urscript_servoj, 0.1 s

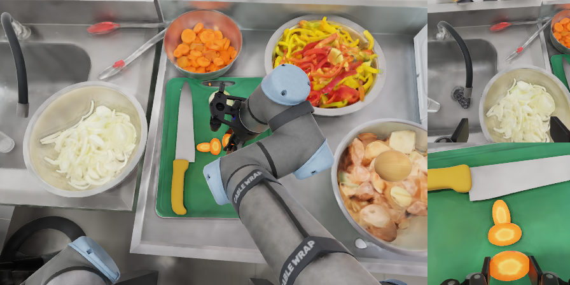R joints -61 -100 -128 -34 106 -56, 442 -99 61, -1 32 -95, 100 -7 -3, 44. L joints -45 -52 -111 -86 70 43, 372 334 417, 48 -1 -88, -3 -100 0, 88. Camera 171 -107 808, 33 6 -94, 8 -100 -4
servoj([-1.0646, -1.7396, -2.2282, -0.5954, 1.8577, -0.9689]) # right
rq_move(126) # right
servoj([-0.7853, -0.9140, -1.9383, -1.4982, 1.2199, 0.7441]) # left
rq_move(0) # left

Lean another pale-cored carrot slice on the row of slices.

servoj([-1.0304, -1.7771, -2.2361, -0.5456, 1.8463, -0.9523]) # right
rq_move(192) # right
